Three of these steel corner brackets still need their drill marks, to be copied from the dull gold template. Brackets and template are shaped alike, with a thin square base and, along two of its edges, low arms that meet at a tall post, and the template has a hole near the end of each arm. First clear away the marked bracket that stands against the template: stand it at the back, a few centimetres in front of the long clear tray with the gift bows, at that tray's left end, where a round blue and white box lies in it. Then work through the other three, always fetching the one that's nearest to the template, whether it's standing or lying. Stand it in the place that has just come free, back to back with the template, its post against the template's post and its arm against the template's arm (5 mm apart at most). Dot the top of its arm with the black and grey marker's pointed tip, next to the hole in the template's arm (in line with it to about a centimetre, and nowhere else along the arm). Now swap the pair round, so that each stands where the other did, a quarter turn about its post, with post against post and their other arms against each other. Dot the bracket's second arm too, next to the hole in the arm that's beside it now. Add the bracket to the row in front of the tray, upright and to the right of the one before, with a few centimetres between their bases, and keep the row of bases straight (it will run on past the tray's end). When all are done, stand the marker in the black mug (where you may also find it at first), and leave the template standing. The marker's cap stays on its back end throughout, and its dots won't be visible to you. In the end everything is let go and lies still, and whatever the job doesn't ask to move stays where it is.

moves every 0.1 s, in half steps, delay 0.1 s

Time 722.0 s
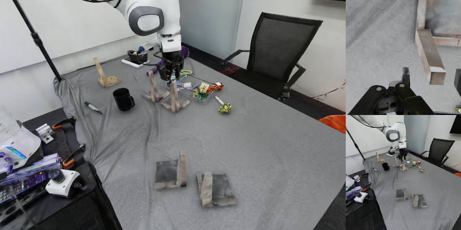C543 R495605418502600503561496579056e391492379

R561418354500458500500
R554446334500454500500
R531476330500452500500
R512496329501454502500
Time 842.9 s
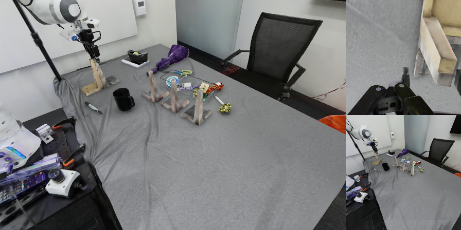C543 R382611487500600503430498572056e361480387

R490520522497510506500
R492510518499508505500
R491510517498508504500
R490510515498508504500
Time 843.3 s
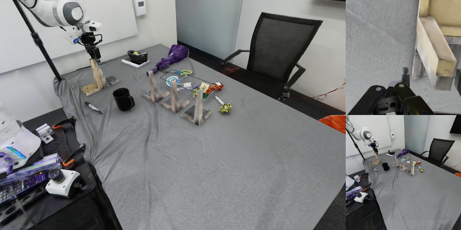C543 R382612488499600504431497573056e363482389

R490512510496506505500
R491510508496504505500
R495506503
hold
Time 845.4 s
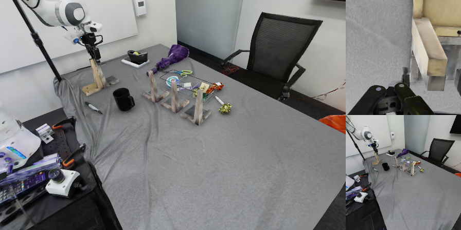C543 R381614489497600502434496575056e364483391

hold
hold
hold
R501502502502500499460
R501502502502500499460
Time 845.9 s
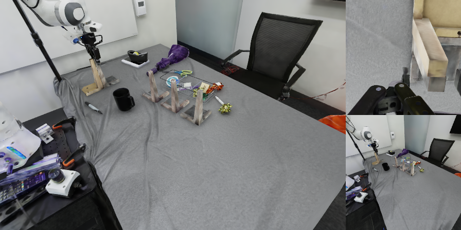C543 R380613489497600502434497575054e364483390

R501502502502500499460
R501500502502500499460
R502500503502500499466
R502500503502500499476
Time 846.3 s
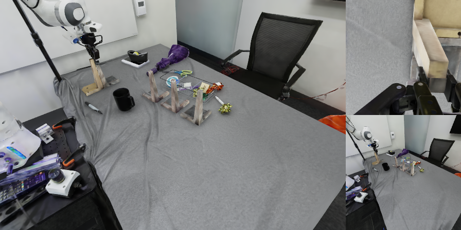C543 R380614489497600502434497575019e364483390

R502500503502500499481
R502500503502500499481
R502500503500500500481
hold
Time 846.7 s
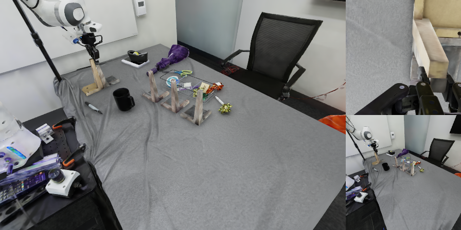C543 R380614489497600502434496575019e364483390

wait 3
R509494511
R518486519
R523472531500498500490
R525456543500494500490
R506452578500478500490
R487452605498466501490
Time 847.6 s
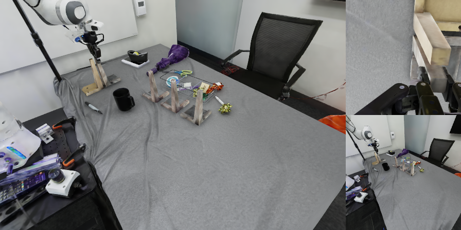C543 R383611492498600503432496573019e365484392

R457462633498446501490
R433474652497434502490
R404480634497424502490
R387484612497420502490
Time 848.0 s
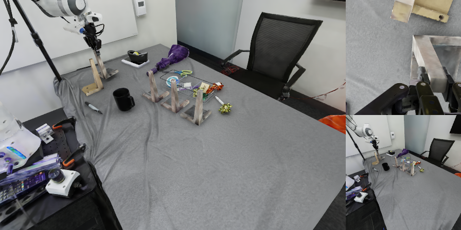C543 R375606508498600502413497549019e365488398

R378488573497424502490
R378488545497430502490
R408498525497446499490
R438510517497462499490
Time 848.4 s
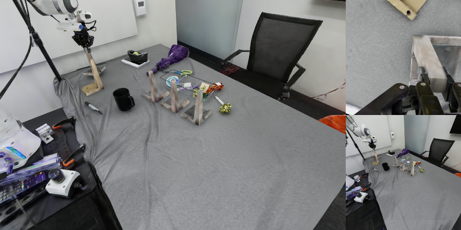C543 R355607516496600501401496515019e364493405

R475516512497478499490
R496520514498488501490
R505516516
R507514519
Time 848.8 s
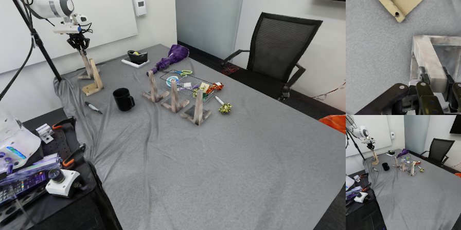C543 R351612515496600498400496506019e364495408

R508508521
R508502521
R506496522
R507496519
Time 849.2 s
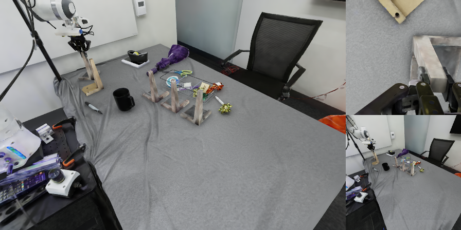C543 R352613515496600499400496506019e365497409

R506496518
R506496518
R506496518
R506496518
R505496516
R503496512
R500496507
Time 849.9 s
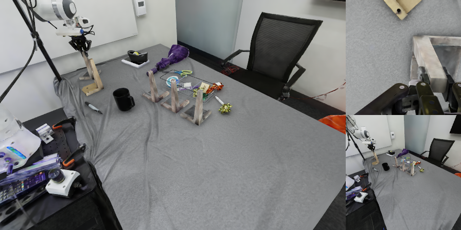C543 R352614517496600500400496506019e365497409

R497496502
R496496498
R495496496
R497496495
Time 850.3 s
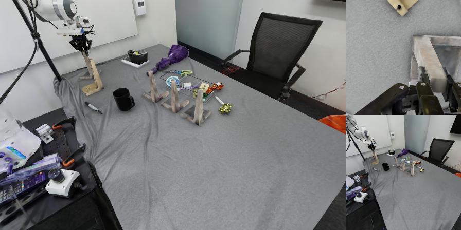C543 R352613518496600500400496505019e365498410

R500496496
R501496495
R501496495
R501496497
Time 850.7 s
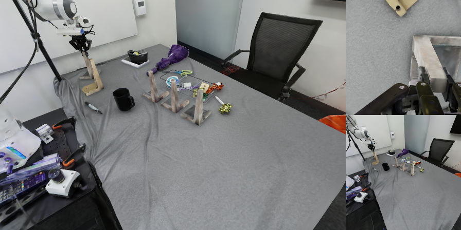C543 R352613518496600500400496505019e365498410

hold
hold
hold
R502498499501502497537
R501498497499502498537
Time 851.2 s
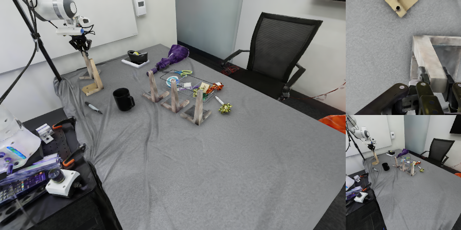C543 R352613518496600499400496505019e365498409

R501498497499502498537
R500504493499500498528
R498514492497500499519
R497518490497500499509
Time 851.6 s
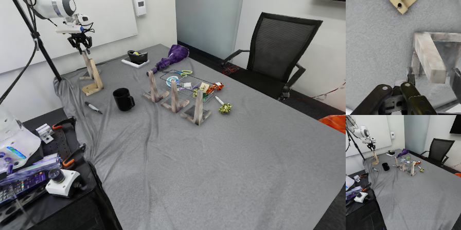C543 R353611519497600500400497505056e365497409

R498518492
R497516495
R499512498
R501508502
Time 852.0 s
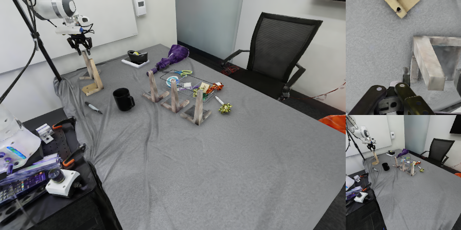C543 R352612517497600499400497505055e365497409

R503504505
R503502505
R501500506
R500486504
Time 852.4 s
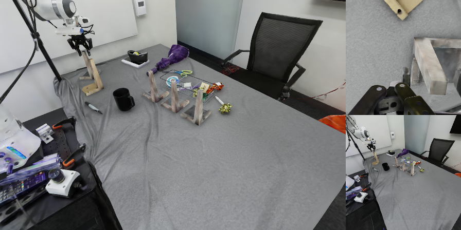C543 R352613517497600498400497505055e365497409

R500472504
R507440492503492501500
R511406480501484502500
R526400446501462502500
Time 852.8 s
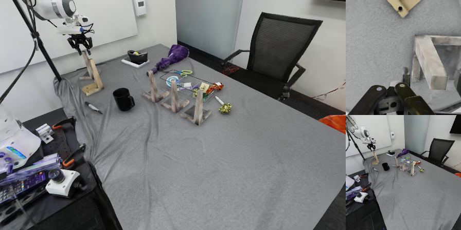C543 R353609518498600500400498504055e365495407

R538408411498444504500
R562442376496428505500
R581474352495420503500
R587504343495416503500
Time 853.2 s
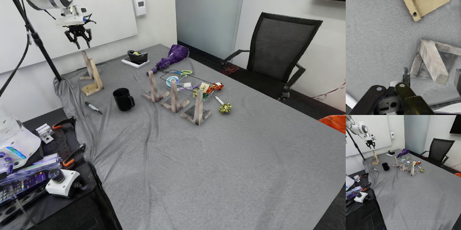C543 R361599508498600499403497474055e365488398

R586522346498416504500
R566546371500428504500
R547566397500442504500
R520564431502462503500
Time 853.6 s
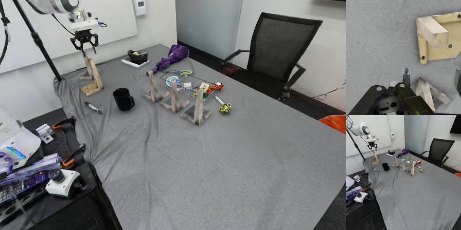C543 R375605490497600497418496442055e367483388

R501554458502476503500
R497530479503484501500
R498512492503488501500
R502502499503492501500
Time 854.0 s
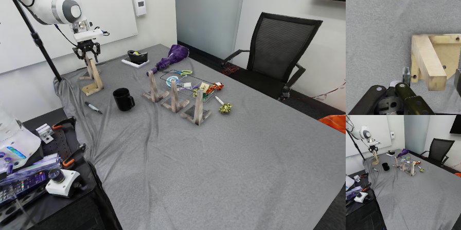C543 R375612485497600496423495436055e368482387

R503498501501492502500
R503498501501494502500
R503498501501494502460
R503498501501494502460
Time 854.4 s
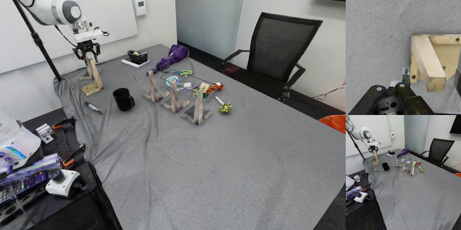C543 R375612485497600496424495435053e368482387

R503498501501496502460
R500498500501498502460
R498498501500500500467
R496498500500500500477
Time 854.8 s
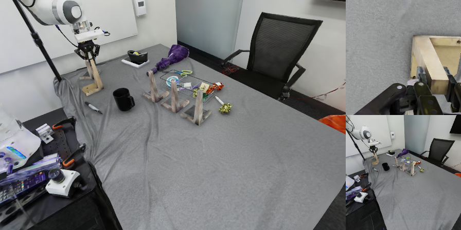C543 R376612485497600497425495434019e368482387

R494498501500500500481
R494498501500500500481
R496498500500502500481
hold
hold
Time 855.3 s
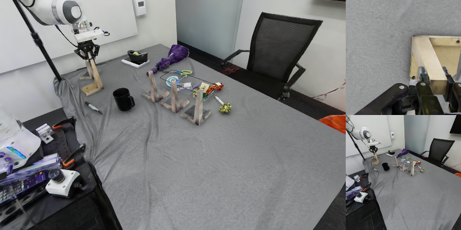C543 R375612485497600497426495433020e368482387

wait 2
R500484500
R500468500
R504452500500516500490
R508438498500532500490
R518434494499556498490
R523438491500576496490
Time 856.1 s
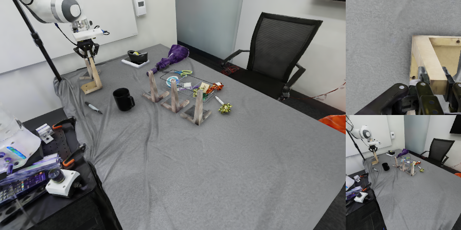C543 R375609485494600498418494443020e367481385

R523450491497586495490
R523464491497590495490
R521476492498600497490
R518482494498608497490
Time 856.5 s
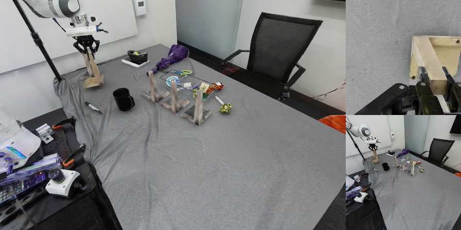C543 R378605485495600500402495483020e364480384

R514482501498606497490
R510480510501600497490
R509480520501602497490
R509482527502606499490
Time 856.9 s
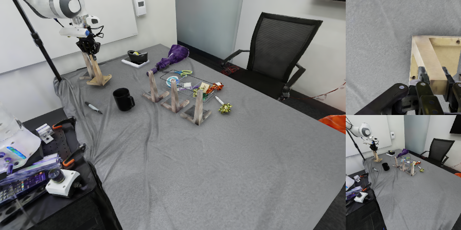C543 R380606485495600500406495534020e363479384

R510490529502594499490
R509496532502578499490
R506508527502552499490
R507520524502530499490
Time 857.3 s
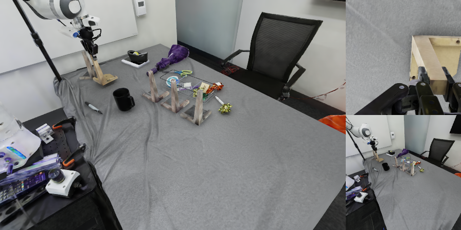C543 R380606487496600502428495569020e363480385

R508526521502516499490
R510526517502508499490
R512520516
R512514514
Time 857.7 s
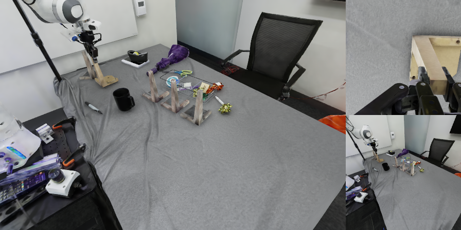C543 R379611488494600503432494573020e365481387

R512504514
R511500512
R511500512
R510498510
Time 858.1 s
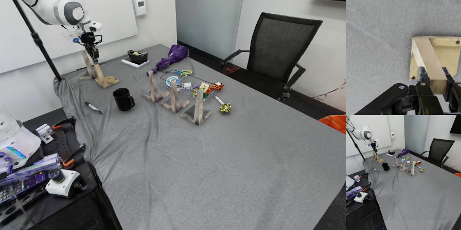C543 R380612488494600503433494574020e365482388

R509498511
R506498510
R504496507
R502496503
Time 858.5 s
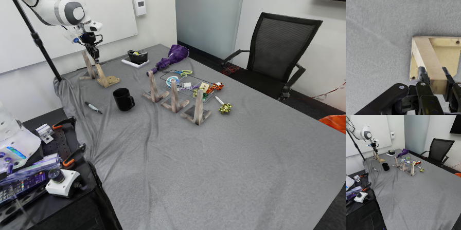C543 R381612489496600503433495574020e365482389

R501496502
hold
hold
hold
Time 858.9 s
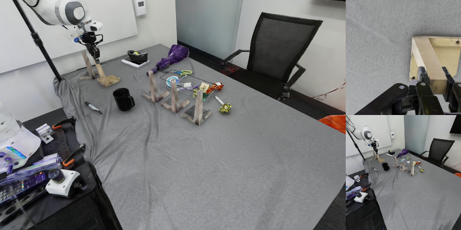C543 R381612490496600504433494574020e365483389

R500498496
R500498496
R500498496499500498537
R500498496499500498537
R498498497500500500536
R497504490498500501528
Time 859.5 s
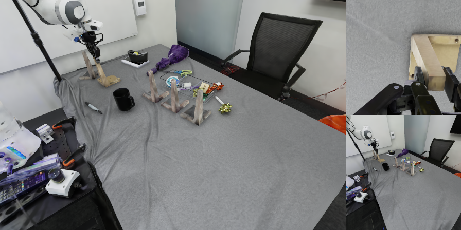C543 R381611491497600505433494574037e365482389

R495508487497500502518
R495510487497500502509
R495508491
R496508493
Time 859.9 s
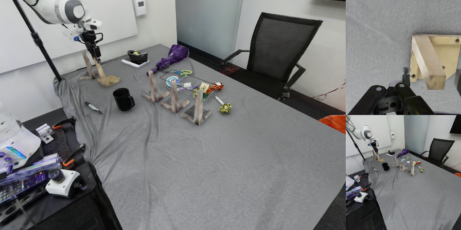C543 R381611490497600503433495574056e365482389

R497506495
R498506497
hold
hold
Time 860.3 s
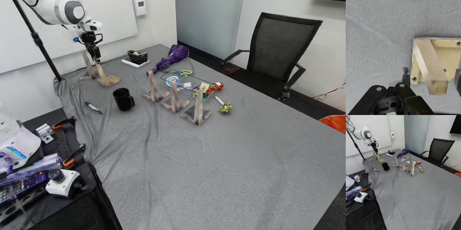C543 R381612489496600502433496574056e365482389

hold
R500484504
R500470504
R491430512503508501500
R483394522500512500500
R459388545500530500500
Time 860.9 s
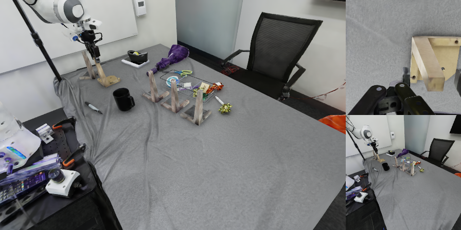C543 R380607490496600504435495576056e363481388

R438398564499544498500
R407446591497560499500
R386492610497570502500
R382530615496580500500
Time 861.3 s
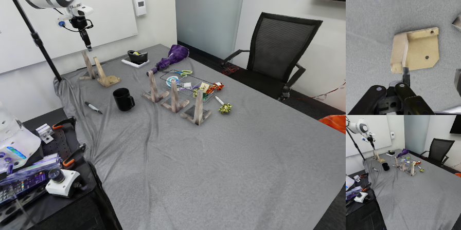C543 R368594500498600505457494590056e359481389

R391556614496586500500
R418586594496576500500
R443604577496562500500
R475598556497540499500
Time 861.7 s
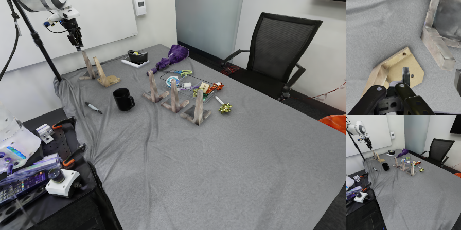C543 R351603511499600504494496600056e358487400

R496584544499524498500
R506552534501512497500
R510526529502506496500
R508508526
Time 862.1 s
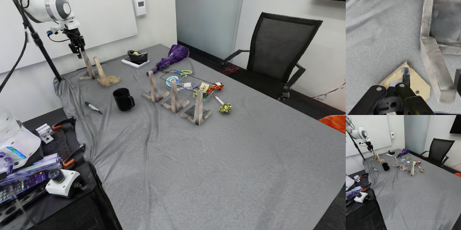C543 R350613514498600502504498600056e358493407

R506500522
R505500520
R506502518
R504504514
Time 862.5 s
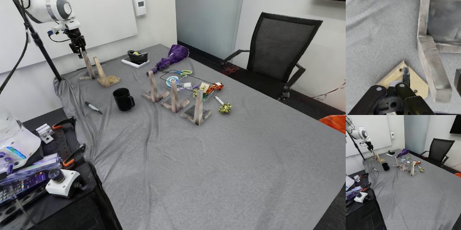C543 R350613515500600503505497600056e358493408

R502506511
R501506506
R500504504
hold
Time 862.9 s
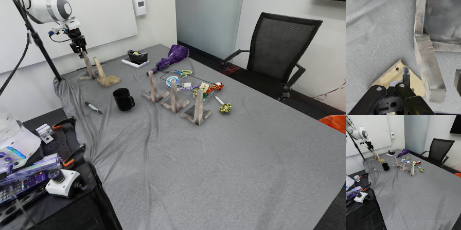C543 R350614517500600504505496600056e358494408

hold
hold
hold
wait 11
R501498497500500500460
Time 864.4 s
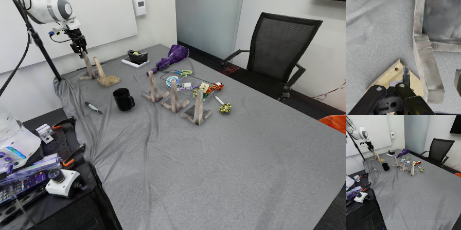C543 R350614517500600504505496600056e358494409

R501498497500500500460
R501498497500500500460
R501498497500500500460
R501498497500500500467
